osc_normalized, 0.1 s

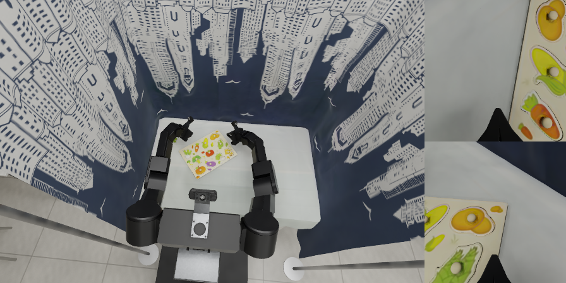R 622 -91 60, 44 69 -58, 76 -63 -17, 0. L 596 140 60, 31 -43 -85, -63 -76 15, 0. Camera -126 -38 1294, 49 3 -87, 8 -100 1

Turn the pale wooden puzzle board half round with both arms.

[0.000, 0.000, 0.000, 0.000, 0.000, 0.000, 1.00, -0.011, 0.005, 0.013, -0.012, -0.010, -0.077, 1.00]
